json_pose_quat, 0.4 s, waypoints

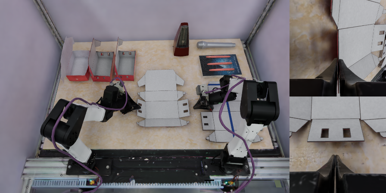R 292 -205 32, 0 86 -50, 100 0 0, 0. L 294 91 39, 50 -63 -59, 0 -69 73, 2. Camera -165 19 969, 49 3 -87, 0 -100 -4
{"right": {"position": [0.292, -0.205, 0.032], "rotation": [0.352, -0.613, -0.613, -0.352], "gripper": 0.000}, "left": {"position": [0.294, 0.091, 0.039], "rotation": [0.383, 0.886, 0.103, 0.239], "gripper": 0.002}}

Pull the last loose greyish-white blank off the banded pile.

{"right": {"position": [0.294, -0.184, 0.025], "rotation": [0.354, -0.610, -0.616, -0.351]}, "left": {"position": [0.292, 0.084, 0.044], "rotation": [0.327, 0.909, 0.087, 0.245], "gripper": 0.000}}
